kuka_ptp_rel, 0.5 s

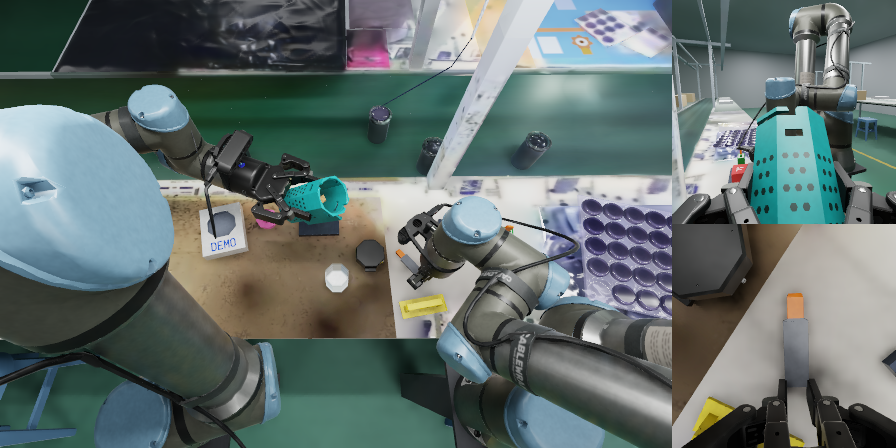R joints -42 -79 -153 -40 91 10, 268 -199 13, 0 0 -100, 62 -79 0, 21. L joints -74 -107 -112 -141 37 179, 355 48 235, -37 -93 1, -93 37 0, 69. Camera 72 7 749, 41 1 -91, 0 -100 -1

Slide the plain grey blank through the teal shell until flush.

R: PTP_REL {A1 0.62, A2 10.42, A3 13.05, A4 -23.85, A5 -0.14, A6 -6.24}
R: GRIP(0.2)
L: PTP_REL {A1 -1.85, A2 -11.15, A3 7.74, A4 -22.41, A5 1.86, A6 21.01}
L: GRIP(28.7)
